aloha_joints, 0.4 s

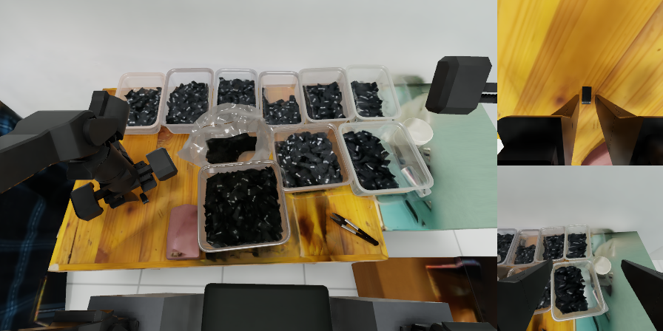R joints 0 70 73 -44 1 1, 350 -270 267, 75 -3 -66, -3 -100 1, 86. L joints 1 94 55 -50 0 -32, 265 272 20, 1 0 -100, 55 -84 0, 20. Camera 87 35 531, 44 1 -90, 2 -100 0
[0.025, 1.636, 0.952, -0.881, -0.005, -0.550, 0.23, -0.008, 1.220, 1.272, -0.773, 0.022, 0.014, 1.00]

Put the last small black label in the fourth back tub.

[0.022, 1.653, 0.929, -0.845, -0.005, -0.557, 0.24, -0.008, 1.220, 1.272, -0.773, 0.022, 0.014, 1.00]
